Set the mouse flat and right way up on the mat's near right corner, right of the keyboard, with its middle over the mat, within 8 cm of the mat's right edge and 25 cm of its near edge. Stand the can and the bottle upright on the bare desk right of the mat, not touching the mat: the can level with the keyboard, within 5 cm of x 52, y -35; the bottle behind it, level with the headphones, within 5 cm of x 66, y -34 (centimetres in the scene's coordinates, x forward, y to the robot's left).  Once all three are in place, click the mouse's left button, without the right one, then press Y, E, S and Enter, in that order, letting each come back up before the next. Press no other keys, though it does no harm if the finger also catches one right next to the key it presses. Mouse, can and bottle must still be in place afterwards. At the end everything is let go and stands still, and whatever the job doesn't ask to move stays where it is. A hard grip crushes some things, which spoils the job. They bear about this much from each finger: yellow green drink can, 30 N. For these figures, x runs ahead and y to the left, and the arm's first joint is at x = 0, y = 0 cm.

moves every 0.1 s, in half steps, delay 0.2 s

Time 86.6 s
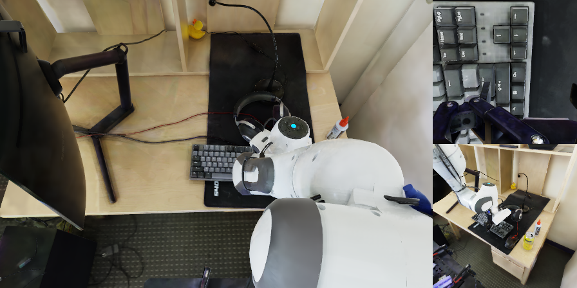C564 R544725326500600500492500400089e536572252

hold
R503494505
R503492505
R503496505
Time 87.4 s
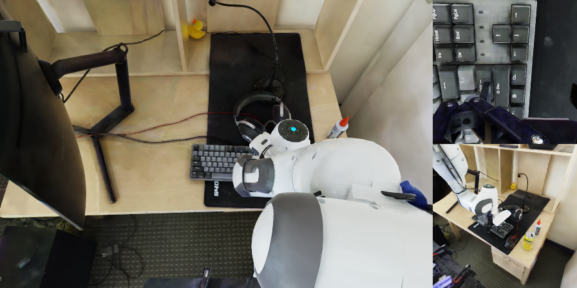C564 R543728326500600500494500400089e536574253

R500516503
R500518503
R500518503
R500514503
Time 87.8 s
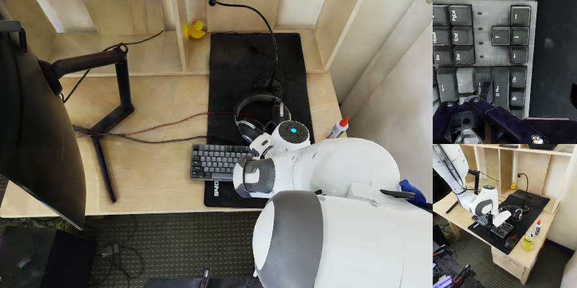C564 R544729326500600500493500400089e537574254

R500510503
R498508504
R498506504
R498506504
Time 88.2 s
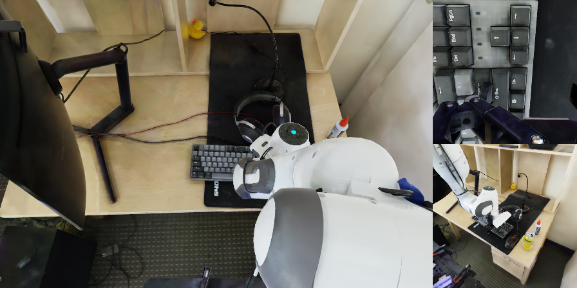C564 R544730326499600501493501400089e537575255

R500506503
R500506503
R498506501
R498506501
R499506498
R499506498
R499476498
R499446498
R499398498
R498352494
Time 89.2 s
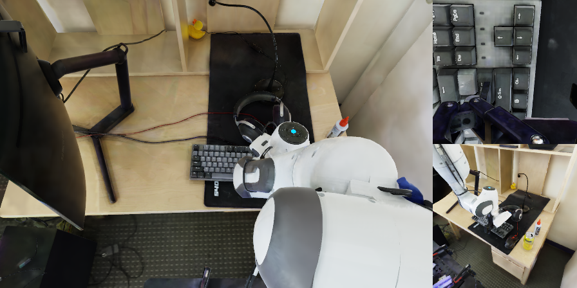C564 R544730327499600501494501400089e537574254

R499318488
R501350480
R500350473
R500400468
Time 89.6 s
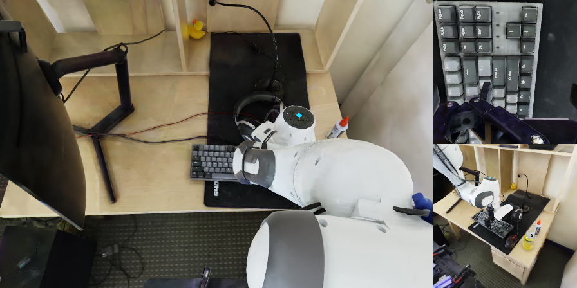C564 R544715330499600501494501400089e534569247

R499436467
R499466467
R499482467
R497486468
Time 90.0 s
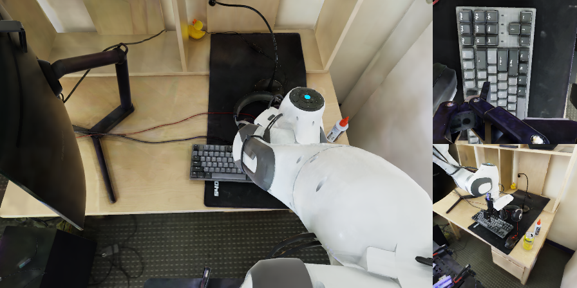C564 R544701330500600502494502400089e530564237

R499484474
R500482483
R499486491
R500492497
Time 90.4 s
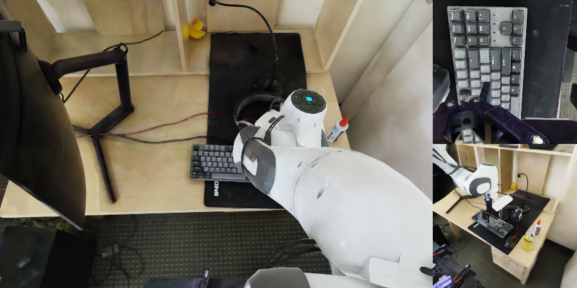C564 R544700327499600500494500400089e529563235

hold
R500504503
R501506504
R501504504
